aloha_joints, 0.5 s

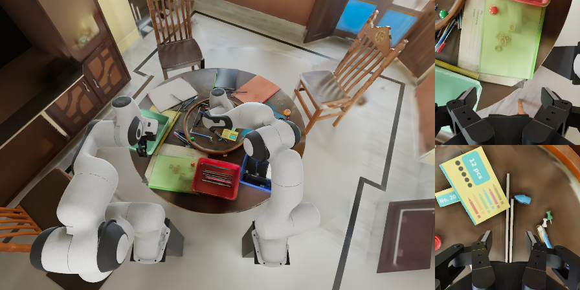R joints 14 38 13 -99 -10 135 123, 604 -18 73, -1 1 -100, -69 72 1, 45. L joints 0 -40 1 -153 -1 112 46, 330 308 309, -1 -3 -100, -100 -2 1, 85. Camera -191 -30 1257, 50 1 -87, 2 -100 1
[0.005, -0.699, 0.018, -2.668, -0.017, 1.953, 0.796, 1.00, 0.244, 0.657, 0.224, -1.728, -0.182, 2.357, 2.141, 0.53]

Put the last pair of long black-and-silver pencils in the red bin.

[0.005, -0.699, 0.018, -2.668, -0.017, 1.953, 0.796, 1.00, 0.241, 0.676, 0.235, -1.704, -0.205, 2.349, 2.166, 0.53]
